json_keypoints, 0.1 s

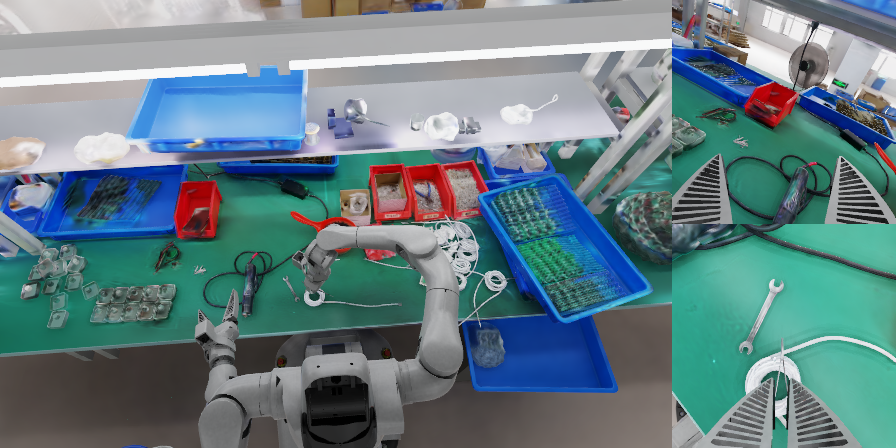R 439 55 68, 10 12 -99, 77 -64 0, 14. L 346 362 231, 91 22 -36, 34 -89 30, 119. Camera -148 -3 1407, 54 -3 -84, -8 -100 -2
{"right": {"points": [427.0, 40.3, 186.4, 426.5, 65.3, 67.9, 452.3, 43.8, 68.0]}, "left": {"points": [237.0, 335.8, 273.8, 369.3, 300.3, 252.3, 322.6, 424.4, 210.0]}}

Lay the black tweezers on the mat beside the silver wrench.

{"right": {"points": [427.5, 69.2, 184.8, 434.0, 89.1, 66.2, 447.5, 74.3, 66.1]}, "left": {"points": [237.0, 335.8, 273.9, 369.3, 300.1, 252.4, 322.7, 424.3, 210.2]}}
